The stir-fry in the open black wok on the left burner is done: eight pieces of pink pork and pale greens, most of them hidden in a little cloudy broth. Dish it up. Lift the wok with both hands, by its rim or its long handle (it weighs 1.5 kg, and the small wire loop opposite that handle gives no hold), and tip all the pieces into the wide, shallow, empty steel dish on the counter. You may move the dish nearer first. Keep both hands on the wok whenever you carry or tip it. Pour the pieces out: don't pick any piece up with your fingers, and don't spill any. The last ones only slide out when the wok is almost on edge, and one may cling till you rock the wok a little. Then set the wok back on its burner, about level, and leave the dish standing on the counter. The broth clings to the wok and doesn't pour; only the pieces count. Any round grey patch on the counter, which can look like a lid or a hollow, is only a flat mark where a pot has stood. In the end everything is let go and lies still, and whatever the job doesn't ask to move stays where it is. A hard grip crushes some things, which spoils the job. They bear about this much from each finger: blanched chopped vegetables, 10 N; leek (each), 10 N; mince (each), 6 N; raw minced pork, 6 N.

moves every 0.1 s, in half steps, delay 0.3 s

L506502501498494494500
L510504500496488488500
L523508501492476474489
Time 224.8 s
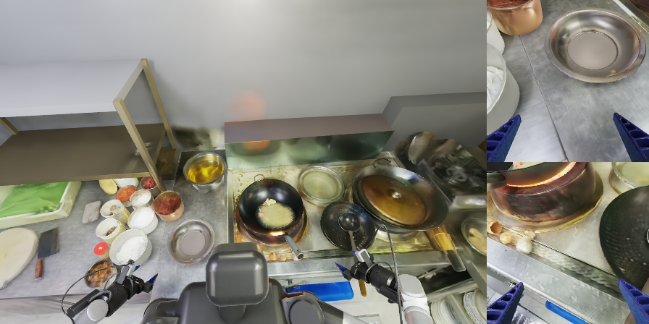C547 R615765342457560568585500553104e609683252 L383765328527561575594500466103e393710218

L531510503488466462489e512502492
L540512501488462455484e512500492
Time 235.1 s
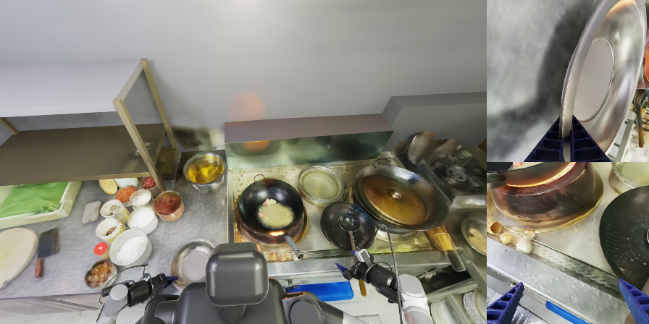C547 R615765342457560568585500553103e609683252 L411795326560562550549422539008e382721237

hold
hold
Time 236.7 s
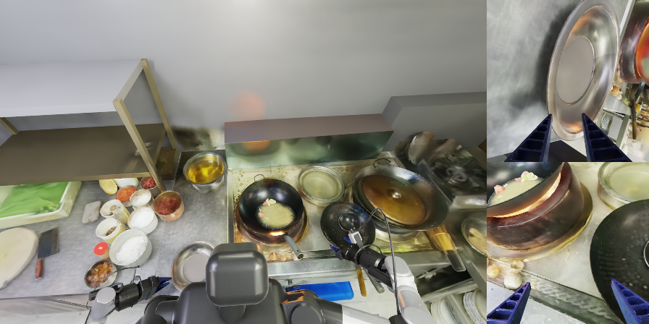C547 R612762362461557572590507543087e613682264 L405783321561562550548421539035e381714233

R487496558497510507494 L584470593504514509507
R477496555498512508492 L592472594506516508508e449472609
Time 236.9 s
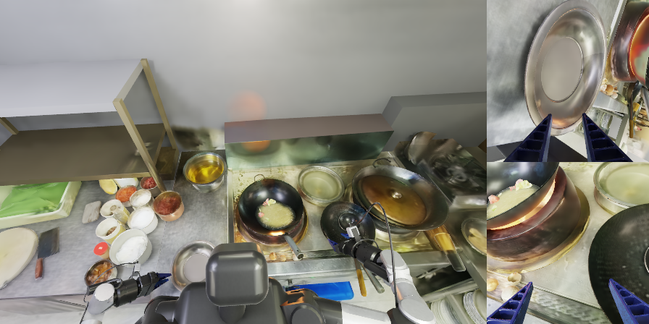C547 R610762369462557573591510540082e613681269 L408776325560563549550423538035e379710234

R474496550498514508494 L592474597507514510505e454464627
R461500539498514511493 L588478592505514511506
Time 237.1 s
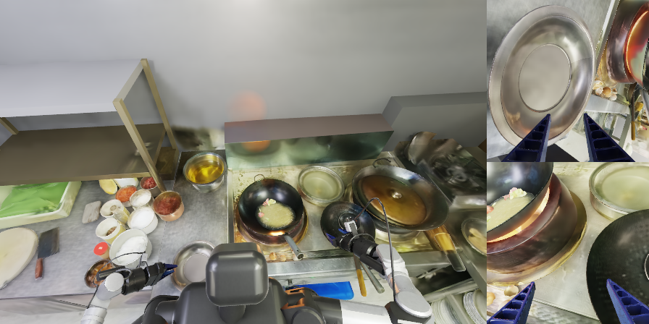C547 R609761375463556574592512537077e614681273 L415772334560565547555424536040e375708241

R457500537496516512500 L587476590504516509500
R451502531497516514494 L584478593504514509500
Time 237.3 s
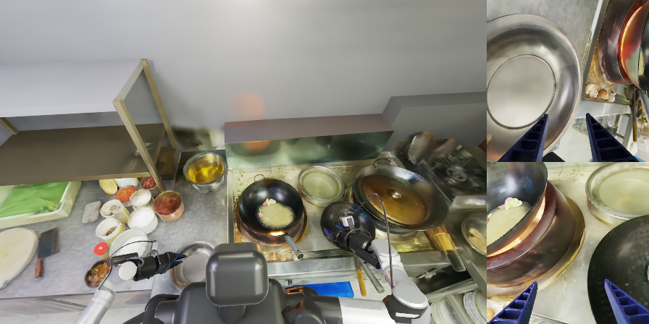C547 R607761381466556576594515532073e614680277 L424769344560566546558425531044e370705252

R448502531497516514500 L582482594505512511500
R447504529497518514494 L585488594505514511500
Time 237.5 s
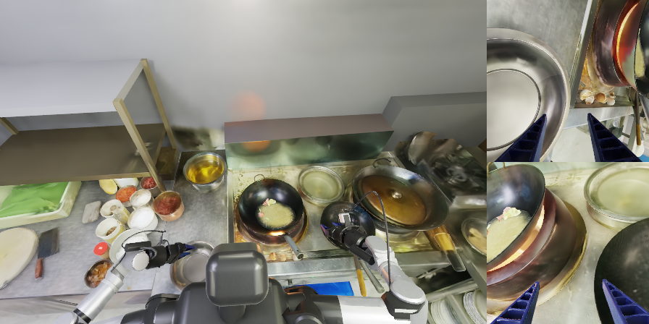C547 R604761385468555577595519526068e614679279 L433767354560568544562427528048e367703266

R446500530496518512500 L583492596504514509500
R445502529497518514494 L582496597503512508500
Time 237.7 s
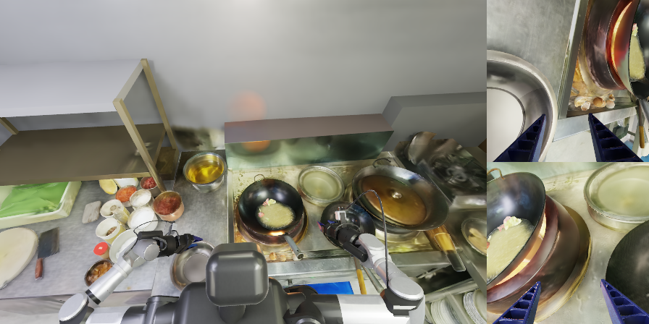C547 R599761388470554579595524519065e613679281 L441765363559569542566429524049e369706279

R446500530497518514500 L581498595504510509500
R448502526497518514494 L581498595504510509500
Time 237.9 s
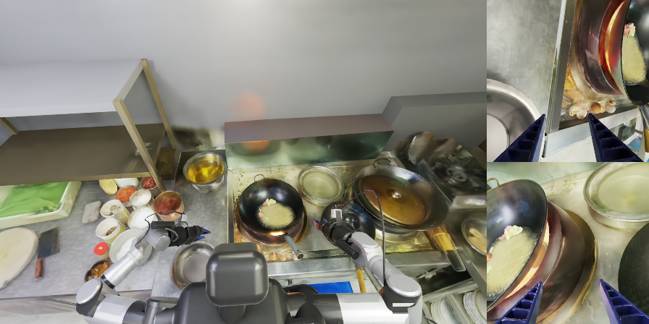C547 R594761392474554580595529512062e613679283 L450765373558571540570432519049e373711292

R451500527498516511500 L581498595504510509500
R459502521498514511500 L574500592504510509500
